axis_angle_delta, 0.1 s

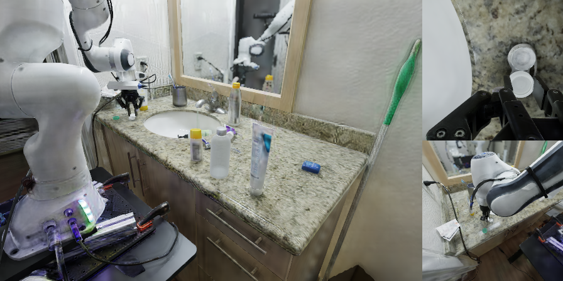R 428 432 23, 0 -1 -100, -67 74 0, 30. Camera -87 -574 398, 66 60 -44, 68 -74 1

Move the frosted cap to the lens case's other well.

position: 0.0 0.0 0.0; rotation: 0.92 -0.39 0.02 0.3; gripper: 4.4
